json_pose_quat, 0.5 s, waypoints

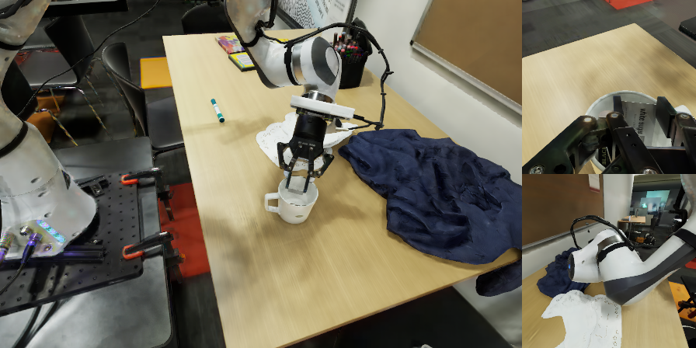R 512 -108 109, -50 -71 -50, -83 56 3, 37. Camera 264 -463 581, 28 63 -72, 94 -34 6
{"arm": {"position": [0.512, -0.108, 0.109], "rotation": [0.448, 0.411, -0.761, 0.224], "gripper": 0.037}}

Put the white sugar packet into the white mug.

{"arm": {"position": [0.518, -0.109, 0.093], "rotation": [0.437, 0.408, -0.767, 0.233], "gripper": 0.000}}
